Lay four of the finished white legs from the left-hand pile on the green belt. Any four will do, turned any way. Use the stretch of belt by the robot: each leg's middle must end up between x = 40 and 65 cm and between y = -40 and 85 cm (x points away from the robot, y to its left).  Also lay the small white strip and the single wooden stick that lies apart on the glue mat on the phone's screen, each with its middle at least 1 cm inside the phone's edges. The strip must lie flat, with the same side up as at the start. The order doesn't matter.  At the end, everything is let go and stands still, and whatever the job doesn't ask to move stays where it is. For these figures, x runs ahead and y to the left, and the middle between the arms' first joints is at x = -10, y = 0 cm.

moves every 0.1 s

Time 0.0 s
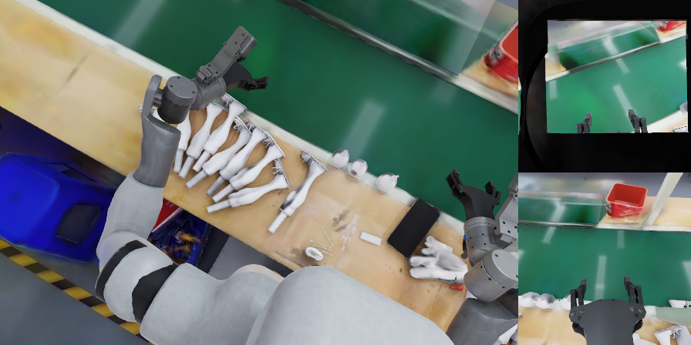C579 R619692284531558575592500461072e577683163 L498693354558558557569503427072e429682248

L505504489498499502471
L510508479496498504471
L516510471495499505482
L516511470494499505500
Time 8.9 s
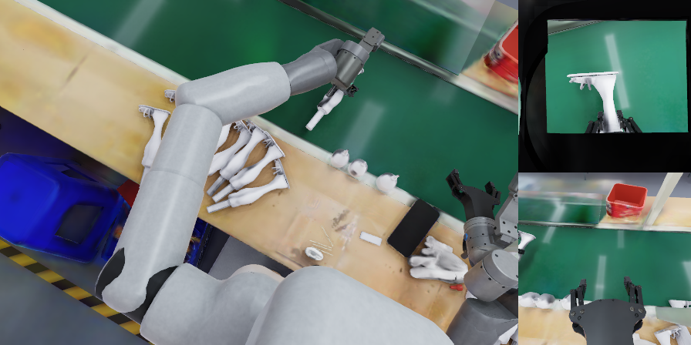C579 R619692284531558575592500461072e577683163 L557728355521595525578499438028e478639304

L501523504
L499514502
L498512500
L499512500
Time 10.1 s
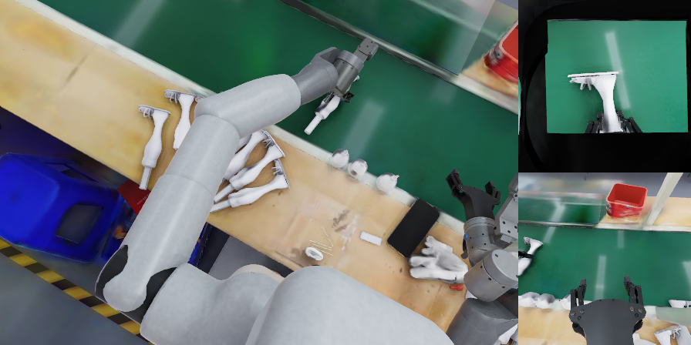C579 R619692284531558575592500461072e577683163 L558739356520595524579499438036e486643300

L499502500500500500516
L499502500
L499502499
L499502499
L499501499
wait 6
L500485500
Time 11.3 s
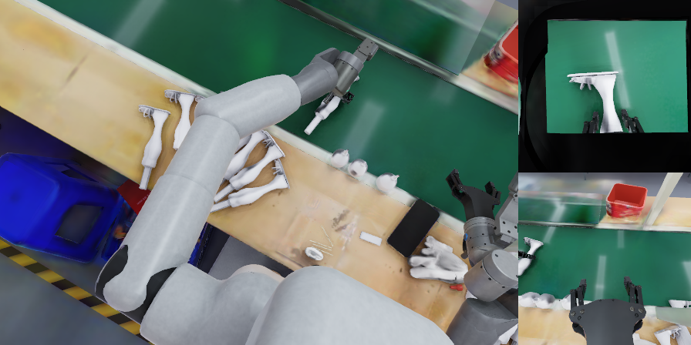C579 R619692284531558575592500461072e577683163 L557739356519595524579499438046e485643300

L500471500
L500461500
L499461496500502499500
L492469488500504500491
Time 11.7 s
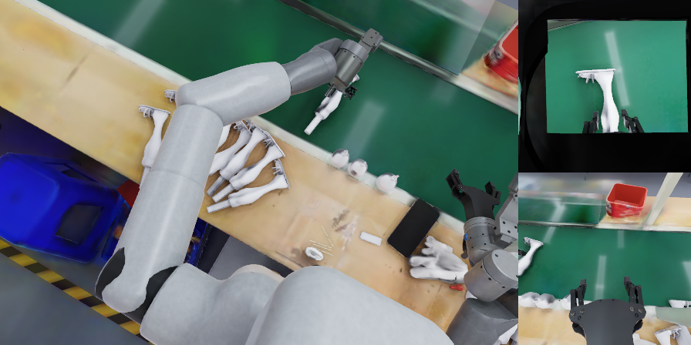C579 R619692284531558575592500461072e577683163 L556728355519595523578499438046e478638304

L487476481500505500491
L483487475500506500494
L481493473500507500500
L480497471499507500500
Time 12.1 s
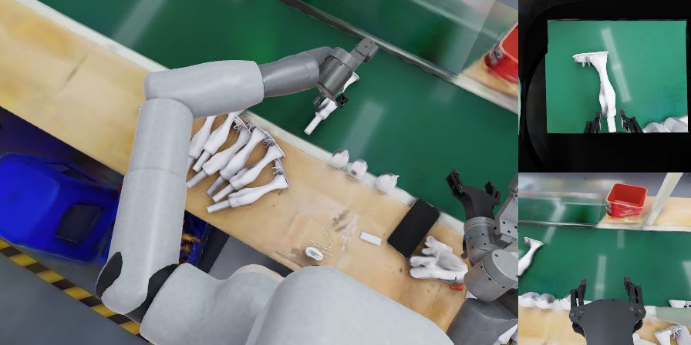C579 R619692284531558575592500461072e577683163 L548721344521595521572500431037e463636307

L479500471499506500500e468505498
L478500471499506501500e470505497
L479500469499507501500
L479499470499507500500
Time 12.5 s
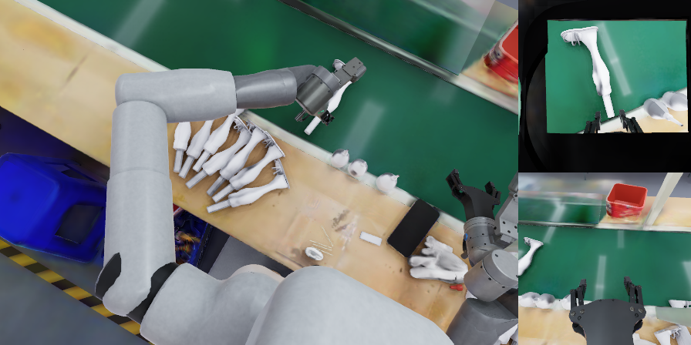C579 R619692284531558575592500461072e577683163 L539721332522596518566500425037e451637306

L478500471499506500500
L478500471499506501500
L478500471499506501500
L478500471500506501500
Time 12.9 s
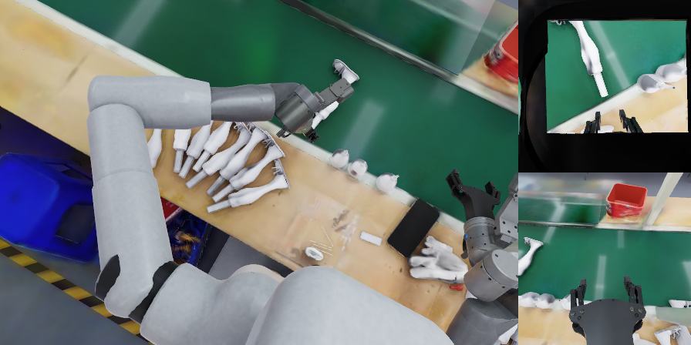C579 R619692284531558575592500461072e577683163 L531721322522596515560499420037e441636304

L478500471500506501500
L479500470499507501500
L478500471499507501500
L478500470499506501500
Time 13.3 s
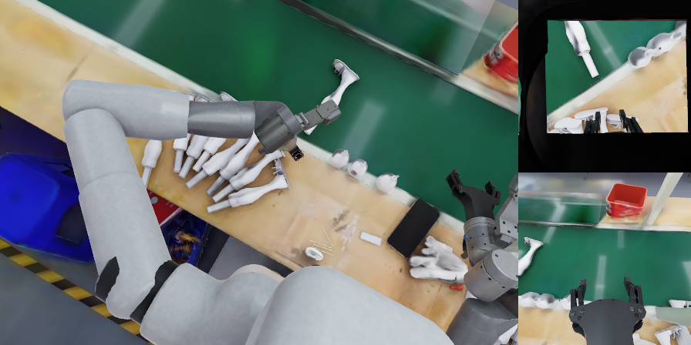C579 R619692284531558575592500461072e577683163 L521721309522597513552500414037e431634301

L478501469499506501500
L478501470499506501500e478501488
L478500470499506501500e478500487
L480500473499506500500
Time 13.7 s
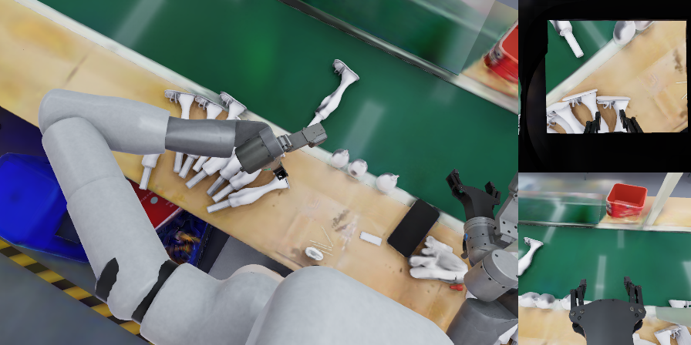C579 R619692284531558575592500461072e577683163 L512721298522597511544500410037e423634297

L483500477499505500500
L485500480499504501500
L492500488
L494500491500502500500
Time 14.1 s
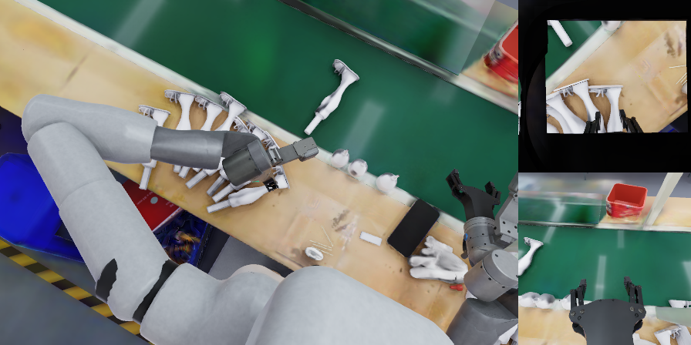C579 R619692284531558575592500461072e577683163 L507721292522597509540500408037e418632294

L493500491500502500500
L493501489
L495501491499502500500
L495500493
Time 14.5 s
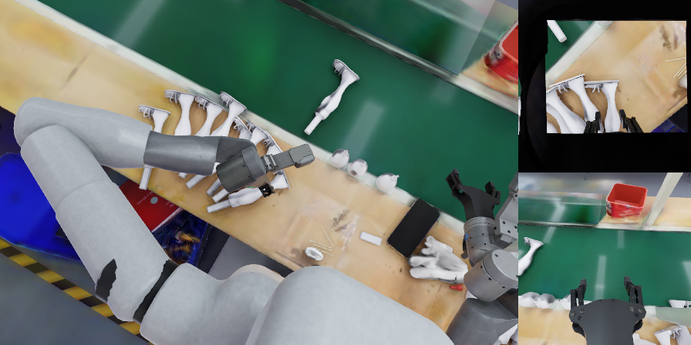C579 R619692284531558575592500461072e577683163 L504721288522597508538499407037e416632293

L495500494
L495500493500502501500
L496500493
L497500496
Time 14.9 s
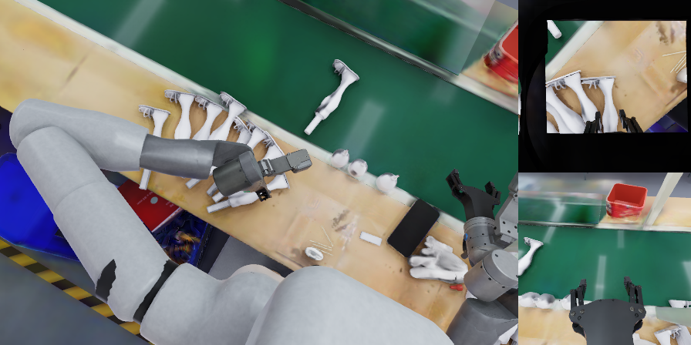C579 R619692284531558575592500461072e577683163 L503721286521597508536500407037e415631292

L499501499
hold
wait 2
L502510500501500496500
L504519501503501492500
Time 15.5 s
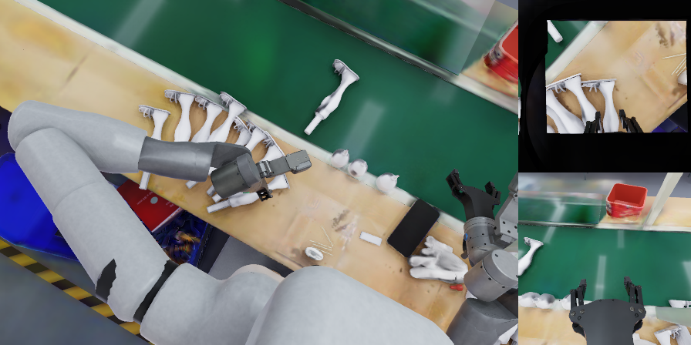C579 R619692284531558575592500461072e577683163 L504723287526596510535500406037e414632291

L499526498501500495500
L498529497
L499528498
L499527498
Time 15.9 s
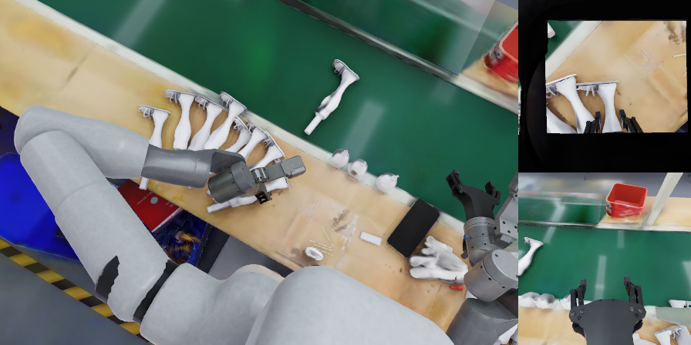C579 R619692284531558575592500461072e577683163 L504734286529595511535500406037e415635291

L499522499
L499518498
L499510499500500500463
L499504499500500500463
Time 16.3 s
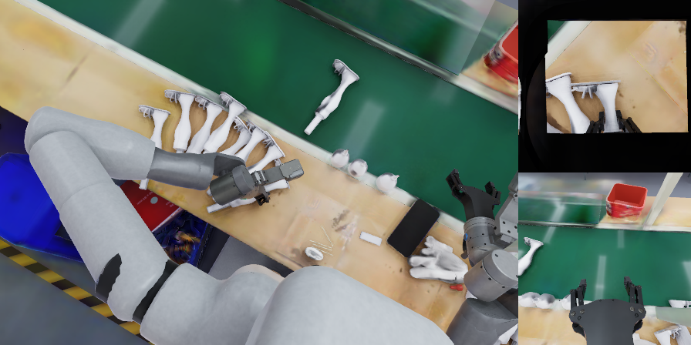C579 R619692284531558575592500461072e577683163 L504739286529595511535500406022e417638291

L500500500500500500477
L500500500500500500480
L500500500500500500480
L500500500500500500480
L500491500
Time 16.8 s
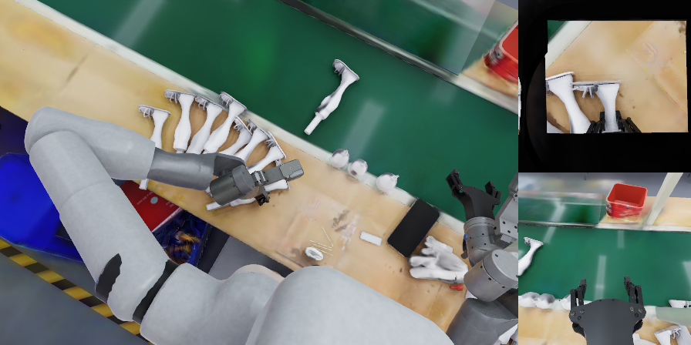C579 R619692284531558575592500461072e577683163 L503739286529595510535500406021e416637291

L500482500
L502469503
L503462504
L507460509e490490494
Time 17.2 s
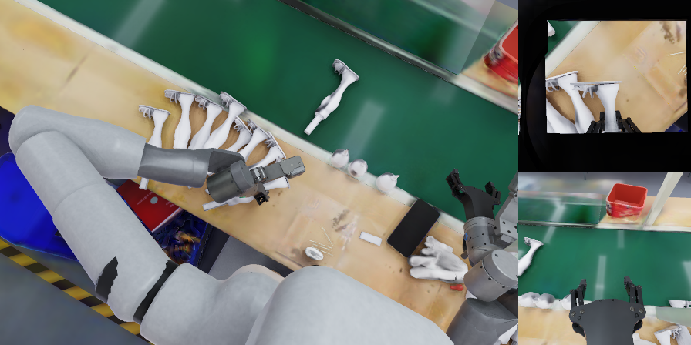C579 R619692284531558575592500461072e577683163 L503728286528595510535499406021e413633290

L509460513e493492496
L506476510
L503491506
L501498501
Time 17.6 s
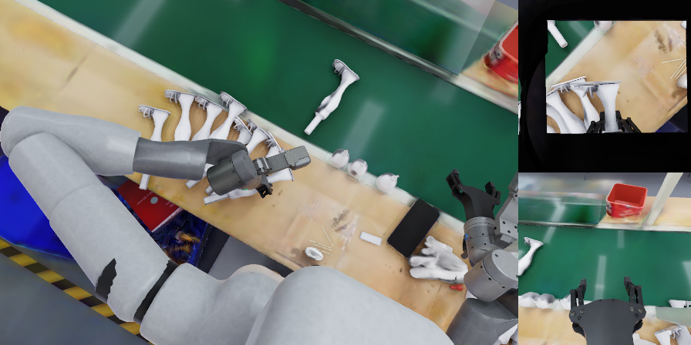C579 R619692284531558575592500461072e577683163 L505720288529595511535500406021e412632289

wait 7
L505500512
L510501523500498500490
L514501533500496499490
L515501533500497499490
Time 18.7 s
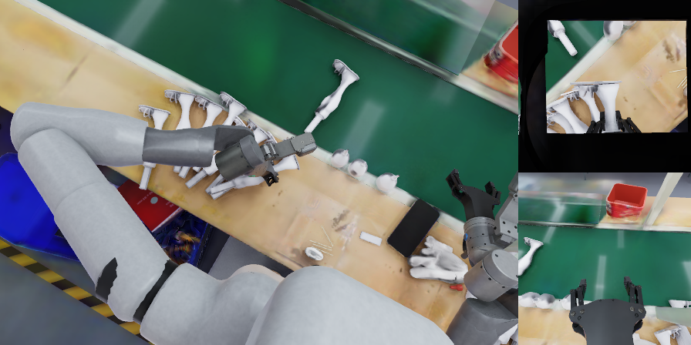C579 R619692284531558575592500461072e577683163 L509720297529595511537499407021e416633292

L514501534500497500490
L514501533500496500490
L515501534501496500490
L515501533500497500490
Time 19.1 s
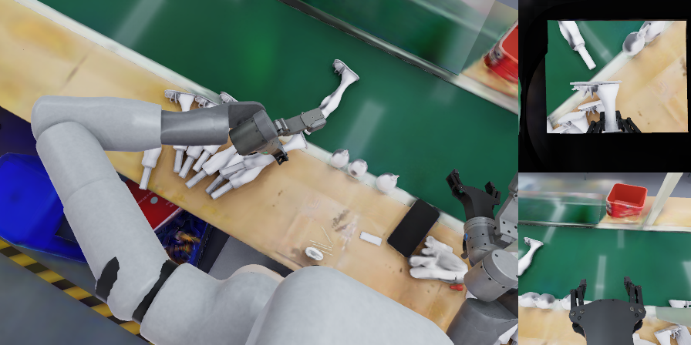C579 R619692284531558575592500461072e577683163 L515720310528595512542499409021e422635296

L515501533500497500490
L514501535501496500490
L515501534500496500490
L514501533500496500490
